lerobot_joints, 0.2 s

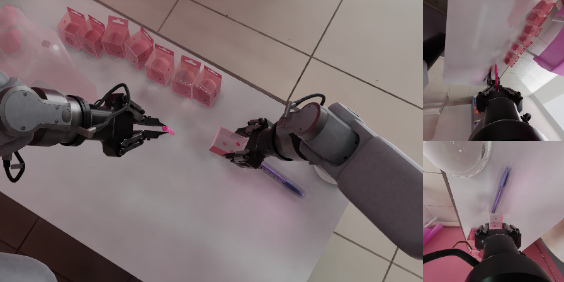R joints 46 67 -92 95 -106 21 33, 426 114 35, -8 55 -83, -99 -14 -1, 42. L joints 26 42 -10 -138 93 -24 -34, 334 190 247, 49 -43 -76, 84 46 28, 7. Camera 112 -31 1112, 27 16 -95, 51 -86 0
{"right_j1.pos": 46.1, "right_j2.pos": 67.1, "right_j3.pos": -92.0, "right_j4.pos": 94.9, "right_j5.pos": -105.7, "right_j6.pos": 21.1, "right_j7.pos": 32.6, "right_grip.pos": 48, "left_j1.pos": 25.6, "left_j2.pos": 41.6, "left_j3.pos": -10.5, "left_j4.pos": -137.8, "left_j5.pos": 92.6, "left_j6.pos": -23.8, "left_j7.pos": -34.5, "left_grip.pos": 8}

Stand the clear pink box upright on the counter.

{"right_j1.pos": 46.3, "right_j2.pos": 67.3, "right_j3.pos": -91.9, "right_j4.pos": 94.9, "right_j5.pos": -105.5, "right_j6.pos": 21.2, "right_j7.pos": 32.6, "right_grip.pos": 45, "left_j1.pos": 25.6, "left_j2.pos": 41.6, "left_j3.pos": -10.5, "left_j4.pos": -137.8, "left_j5.pos": 92.6, "left_j6.pos": -23.8, "left_j7.pos": -34.5, "left_grip.pos": 0}
